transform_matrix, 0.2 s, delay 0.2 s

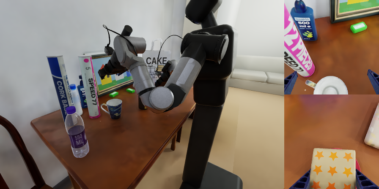R 403 -173 46, 63 -19 -75, -33 -94 -3, 59. L 438 319 271, 77 -23 -60, -26 -97 4, 103. Camera -142 802 476, 54 -74 -40, -81 -59 0
right matrix: 0.704 -0.328 0.630 0.403 -0.267 -0.944 -0.194 -0.173 0.659 -0.031 -0.752 0.046; gripper: 0.059
left matrix: 0.586 -0.255 0.769 0.438 -0.124 -0.966 -0.226 0.319 0.801 0.037 -0.597 0.271; gripper: 0.103

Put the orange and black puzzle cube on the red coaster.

right matrix: 0.703 -0.329 0.630 0.402 -0.267 -0.944 -0.195 -0.173 0.659 -0.031 -0.752 0.045; gripper: 0.080
